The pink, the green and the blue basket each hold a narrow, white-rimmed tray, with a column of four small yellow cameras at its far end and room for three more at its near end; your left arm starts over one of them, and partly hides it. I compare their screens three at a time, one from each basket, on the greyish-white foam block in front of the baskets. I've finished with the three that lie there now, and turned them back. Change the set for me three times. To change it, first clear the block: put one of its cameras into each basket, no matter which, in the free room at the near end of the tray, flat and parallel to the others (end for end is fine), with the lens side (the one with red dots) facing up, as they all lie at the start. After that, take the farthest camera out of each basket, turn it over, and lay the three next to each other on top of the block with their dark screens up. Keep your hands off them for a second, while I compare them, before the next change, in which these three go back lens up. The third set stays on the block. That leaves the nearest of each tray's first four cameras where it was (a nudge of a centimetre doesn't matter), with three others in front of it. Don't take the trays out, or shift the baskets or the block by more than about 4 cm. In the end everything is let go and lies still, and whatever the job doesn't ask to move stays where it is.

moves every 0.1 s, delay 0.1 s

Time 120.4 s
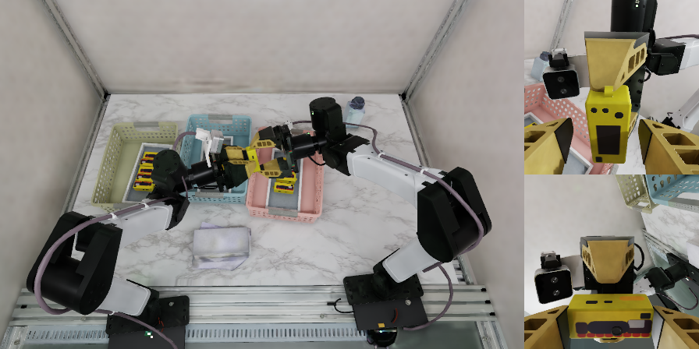C560 R497653351403516482522588458060 L498652351595492530524454414050

R514497502 L486502495
R528495505 L473503491
R530499505503501495490 L464508494498498504527
R526503504506501490490 L464514498495498508527
R516512500512501479490 L459524510489494516514
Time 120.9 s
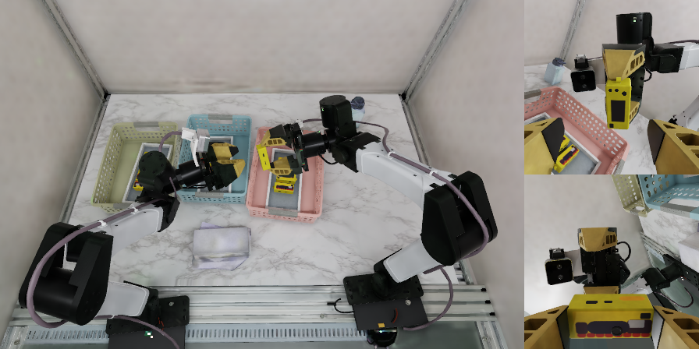C560 R504654352403518484523588459060 L490650352593492536529456415070

R514521499518502470490 L451534521484489523500
R517535501523506459490 L439539533480484528500
R520546500524507451490 L433545536477482532500
R523549501527508446490 L428554536473479534500
R527545506529509445490 L426563536469477535500
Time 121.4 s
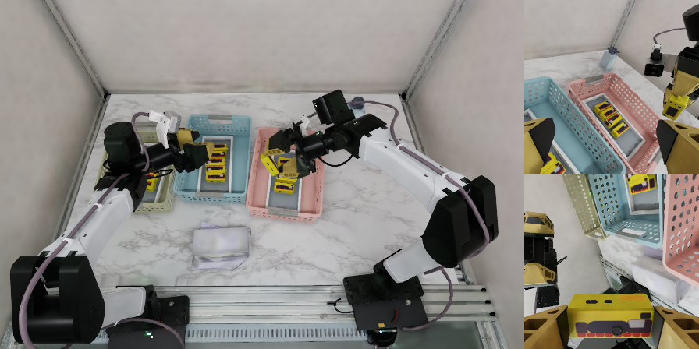C560 R508662351417556495555580477060 L466652366580520557560462430077

R529540512531510446490 L424570535467476535500
R531535517531511448490 L422569533468475535500
R529535520526510455490 L419562532470475535500
R526538522520510460490 L417556532471474535500
R522551522509508466490 L424553528474477532500
